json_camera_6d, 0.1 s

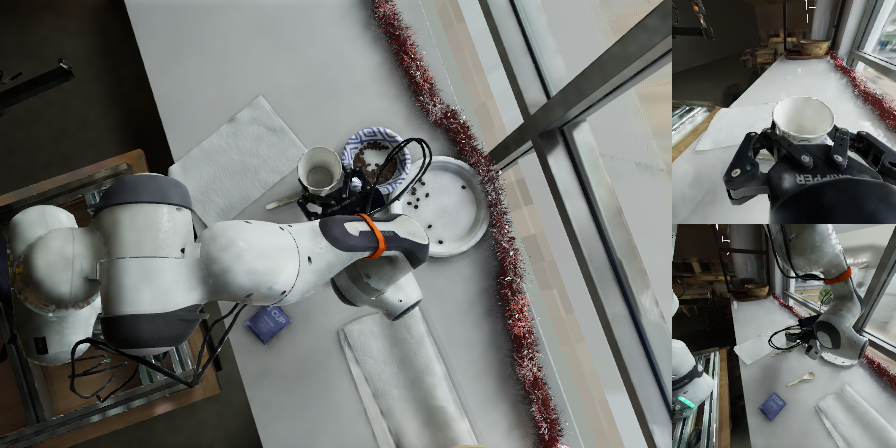R -35 -110 1159, -48 -77 43, 87 -49 9, 82. Camera 1255, 0 -10 -99
{"arm": {"position": [-0.035, -0.110, 1.159], "rotation": [-0.144, -0.412, -0.900, 0.867, -0.491, 0.086], "gripper": 0.082}}

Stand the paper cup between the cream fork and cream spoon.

{"arm": {"position": [-0.045, -0.073, 1.149], "rotation": [-0.168, -0.396, -0.903, 0.871, -0.489, 0.053], "gripper": 0.082}}
